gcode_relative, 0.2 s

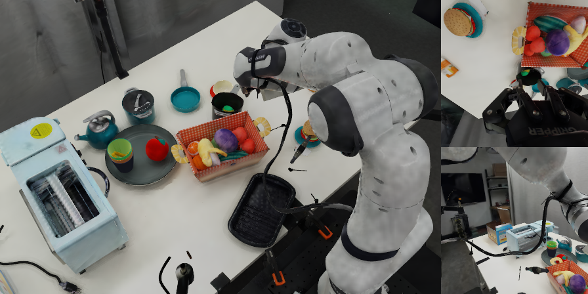R 592 -213 219, 32 2 -95, 24 96 10, 41. Camera -29 460 1233, 43 -37 -83, -66 -75 0

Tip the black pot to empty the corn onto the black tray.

G91 G1 X26.3 Y-11.6 Z-25.7 A0.6 B-1.6 C-2.1 S37.3
